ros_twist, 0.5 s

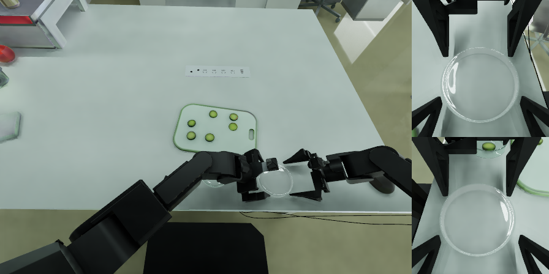R 390 -249 24, 1 78 -63, 100 0 2, 98. L 386 -166 22, 0 -79 -61, -100 0 -1, 98. Base. Camera 218 22 577, 49 -1 -87, 1 -100 2

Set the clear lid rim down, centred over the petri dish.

right_twist: {linear: {x: -0.005, y: 0.017, z: -0.008}, angular: {x: 0.02, y: 0.03, z: -0.01}}
right_gripper: {position: 0.100}
left_twist: {linear: {x: 0.003, y: -0.013, z: 0.000}, angular: {x: 0.00, y: 0.00, z: 0.01}}
left_gripper: {position: 0.099}
cmd_vel: {linear: {x: 0.000, y: 0.000}, angular: {z: 0.000}}
